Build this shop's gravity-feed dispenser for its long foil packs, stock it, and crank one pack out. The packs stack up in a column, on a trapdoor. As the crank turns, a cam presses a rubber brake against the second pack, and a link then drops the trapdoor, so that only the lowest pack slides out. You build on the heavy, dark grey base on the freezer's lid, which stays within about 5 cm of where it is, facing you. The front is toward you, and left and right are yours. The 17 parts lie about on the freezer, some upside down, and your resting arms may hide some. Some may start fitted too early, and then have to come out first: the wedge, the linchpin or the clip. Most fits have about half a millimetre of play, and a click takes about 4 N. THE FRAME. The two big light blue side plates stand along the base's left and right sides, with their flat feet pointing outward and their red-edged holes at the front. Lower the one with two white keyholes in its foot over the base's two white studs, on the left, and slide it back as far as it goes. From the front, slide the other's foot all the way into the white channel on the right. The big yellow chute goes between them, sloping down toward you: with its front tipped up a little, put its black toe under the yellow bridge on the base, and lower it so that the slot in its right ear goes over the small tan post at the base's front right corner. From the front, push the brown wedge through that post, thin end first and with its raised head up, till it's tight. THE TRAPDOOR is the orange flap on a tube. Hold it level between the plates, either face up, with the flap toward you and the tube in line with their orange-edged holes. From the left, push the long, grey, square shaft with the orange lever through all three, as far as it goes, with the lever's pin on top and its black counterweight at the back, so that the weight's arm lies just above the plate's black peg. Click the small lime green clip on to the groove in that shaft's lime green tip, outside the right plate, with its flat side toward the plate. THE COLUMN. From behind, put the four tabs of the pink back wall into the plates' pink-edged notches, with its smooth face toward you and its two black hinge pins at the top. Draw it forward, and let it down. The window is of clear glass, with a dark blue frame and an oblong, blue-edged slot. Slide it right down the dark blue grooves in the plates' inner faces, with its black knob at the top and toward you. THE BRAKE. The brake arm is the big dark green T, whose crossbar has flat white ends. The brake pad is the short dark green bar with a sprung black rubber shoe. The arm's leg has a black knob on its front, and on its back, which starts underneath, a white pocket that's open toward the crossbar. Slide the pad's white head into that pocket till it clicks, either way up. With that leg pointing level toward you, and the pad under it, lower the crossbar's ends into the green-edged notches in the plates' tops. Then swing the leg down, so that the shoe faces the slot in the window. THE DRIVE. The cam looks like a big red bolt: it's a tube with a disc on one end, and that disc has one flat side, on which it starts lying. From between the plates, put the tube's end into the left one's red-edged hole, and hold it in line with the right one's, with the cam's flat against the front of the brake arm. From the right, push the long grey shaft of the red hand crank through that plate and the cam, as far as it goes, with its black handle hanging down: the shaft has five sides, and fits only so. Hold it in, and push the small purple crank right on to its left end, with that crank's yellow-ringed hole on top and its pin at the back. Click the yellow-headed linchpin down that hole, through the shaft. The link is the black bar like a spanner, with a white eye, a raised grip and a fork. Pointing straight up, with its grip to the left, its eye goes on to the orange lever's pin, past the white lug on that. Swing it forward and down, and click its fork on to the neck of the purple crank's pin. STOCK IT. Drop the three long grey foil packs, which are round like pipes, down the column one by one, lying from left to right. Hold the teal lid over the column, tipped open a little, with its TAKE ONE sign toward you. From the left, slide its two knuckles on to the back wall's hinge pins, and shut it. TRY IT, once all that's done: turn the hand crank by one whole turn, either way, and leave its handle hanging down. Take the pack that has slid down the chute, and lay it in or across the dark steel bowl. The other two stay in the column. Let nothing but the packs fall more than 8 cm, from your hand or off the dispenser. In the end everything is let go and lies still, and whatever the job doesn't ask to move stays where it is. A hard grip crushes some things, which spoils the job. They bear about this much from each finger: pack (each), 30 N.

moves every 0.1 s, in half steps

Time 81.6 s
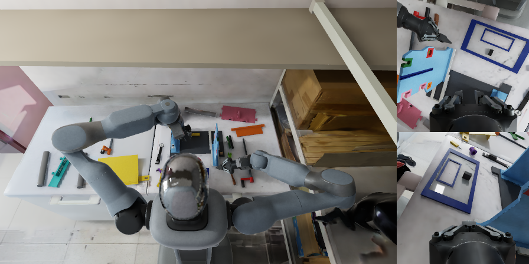C556 R522789378431570517487465593000e625686310 L482738396523596515409526469026e386651342

R500516528 L435532486491486491500
R502510516 L435532486491484489500
R501504506 L436532484491484489500
R500500502 L438532484493484491500
